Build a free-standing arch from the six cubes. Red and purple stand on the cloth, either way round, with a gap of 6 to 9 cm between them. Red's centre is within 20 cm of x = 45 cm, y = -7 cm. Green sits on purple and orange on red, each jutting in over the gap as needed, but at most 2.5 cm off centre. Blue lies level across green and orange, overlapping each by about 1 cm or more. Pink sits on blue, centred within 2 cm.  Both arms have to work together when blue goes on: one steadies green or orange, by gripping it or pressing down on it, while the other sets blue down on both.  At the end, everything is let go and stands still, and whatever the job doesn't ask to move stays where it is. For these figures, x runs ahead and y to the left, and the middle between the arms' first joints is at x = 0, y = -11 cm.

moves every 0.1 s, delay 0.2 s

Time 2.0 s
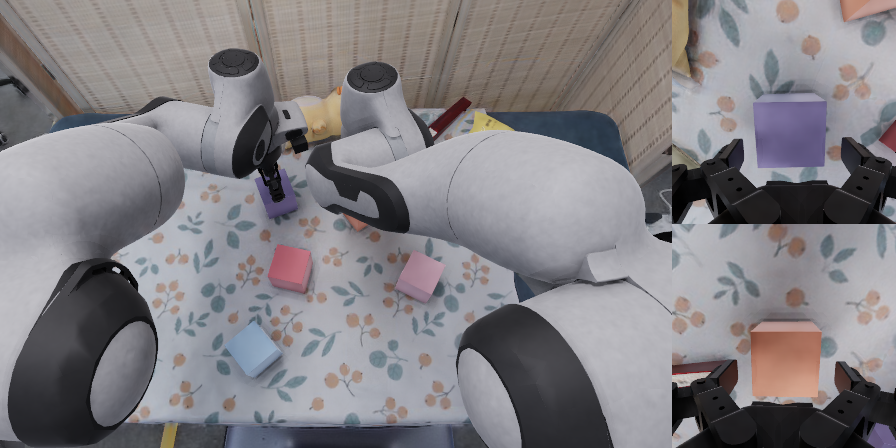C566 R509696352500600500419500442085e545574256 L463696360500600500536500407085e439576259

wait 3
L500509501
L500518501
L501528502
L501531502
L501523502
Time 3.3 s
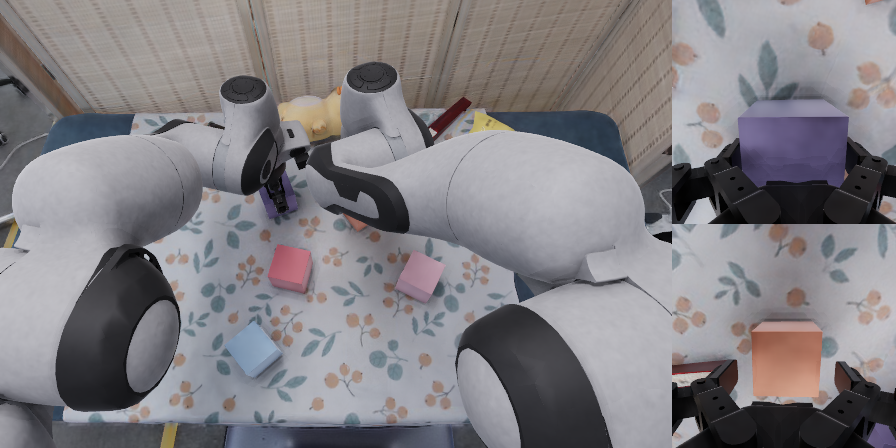C566 R509696352501600500419500442085e544574256 L463710360500600499537500407068e440582263

L500491500500500500460
L500481500500500500460
L491468487500507500460
L483463474500514499490
L471477457500520499490
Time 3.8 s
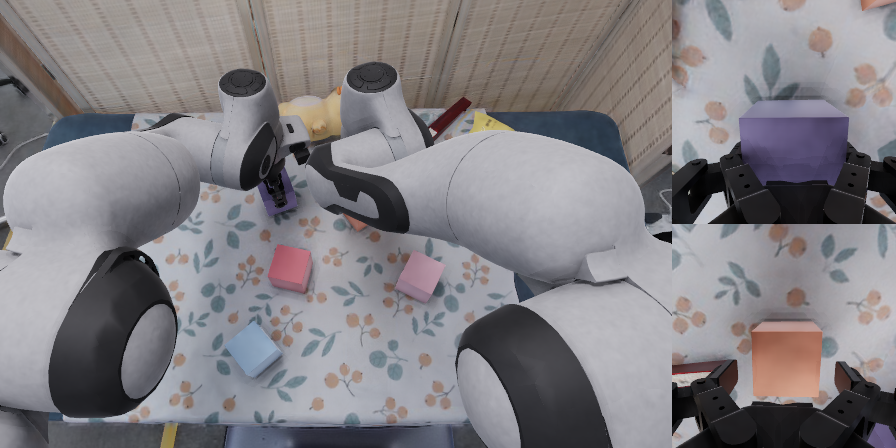C566 R509696352501600500419500442085e544574256 L461701357499600499529500404065e438576258

L465490452500524499490
L465505449500524499490
L467506451501524499490
L471508458501519499490
L476511464501514499490
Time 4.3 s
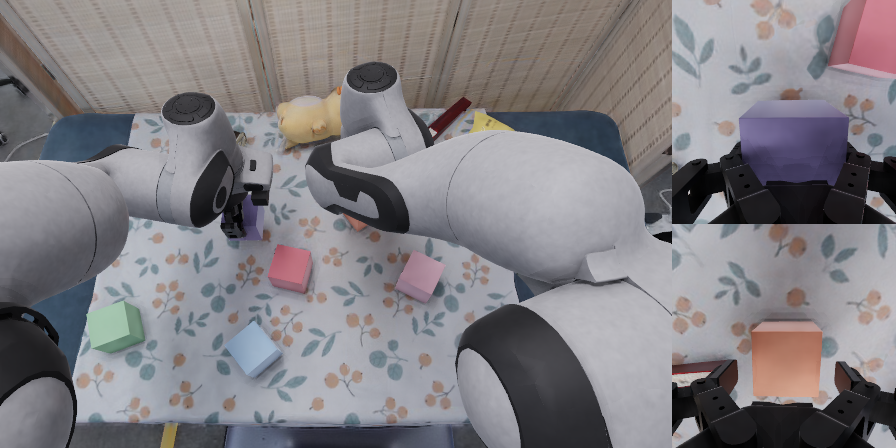C566 R509696352501600500419500442085e544574256 L444698332499600499487499401065e431563245

L488515481500508499490
L496516492
L502508500
L501502501
L500498501
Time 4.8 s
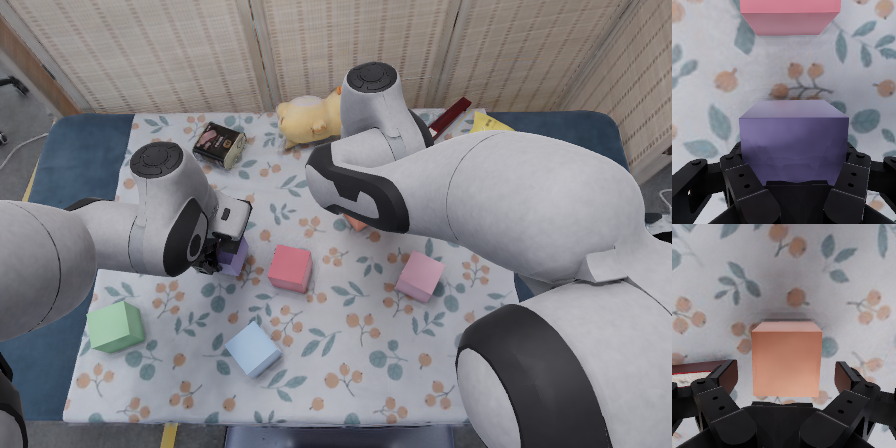C566 R509696352501600500419500442085e544574256 L439704324500600499477499403065e429561241

hold
hold
hold
R500509501 L499508500
R500517502 L499516501
R499527502 L499518502
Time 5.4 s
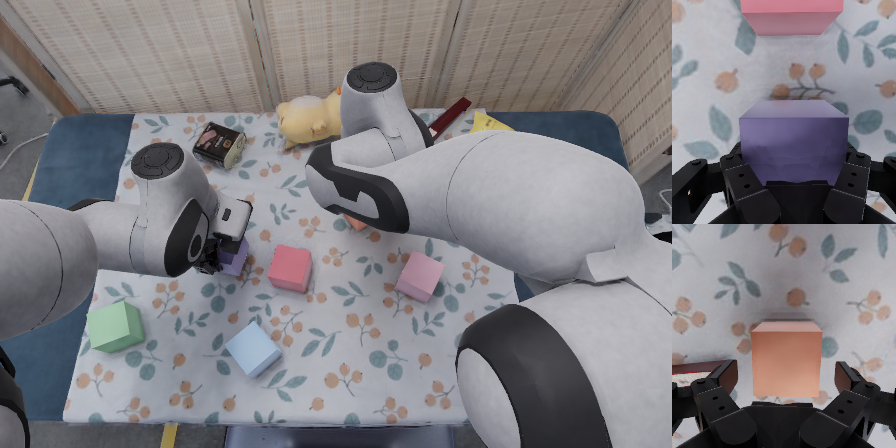C566 R509696352501600500419500442085e544575257 L439704324500600499477499403065e429562242

R499529501 L500513502
R500522500 L500504502
R500515501
R500505501500500500460 L500501501501500500521
R500501500500500500460 L500500501501500500521
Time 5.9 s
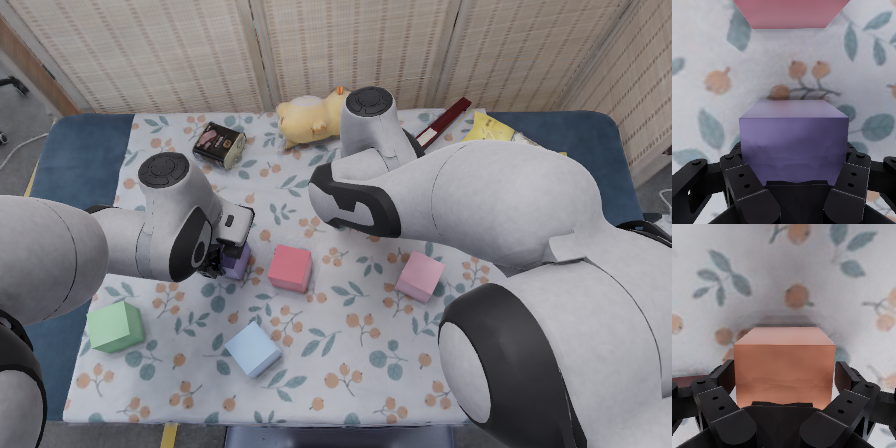C566 R509709353500600500419500442083e543580261 L439709324500600499477499403065e428563244

R500500500500500500460 L500487500500500500521
R501500500500500500460 L500474500500500500513
R500490499500500500460 L488459496499505497500
R500479499500500500460 L476455490498510494500
R491460491500493500460 L459469484495516489500
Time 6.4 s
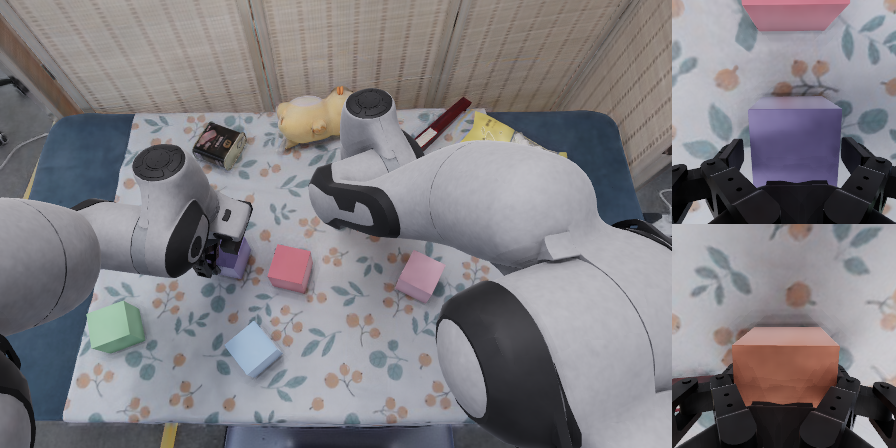C566 R509708353501600501419501442065e543578259 L436698324502600499472500404085e427560239

R490471489499493501490 L469486488496515490500
R485469484499492501490 L466494488494518488500
R494486492499494501490 L478495493496514492500
R480478481499489500490 L463491489492518489500
R466474469499482500490 L453494484490529486500
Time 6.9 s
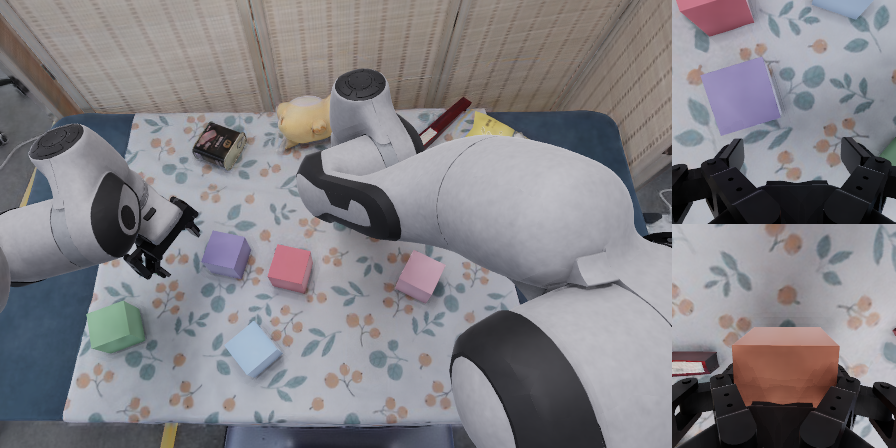C566 R503693349500600500428500430065e542571252 L417690316517598487445499417085e420558234

R453475459500478500490 L439497479484531485500
R454480459500477500490 L433498482484530487500
R458490462500478500490 L448503479485527491500
R457492463500479500490 L455507479487522494500
R460494466500483500490 L475513481493512497500
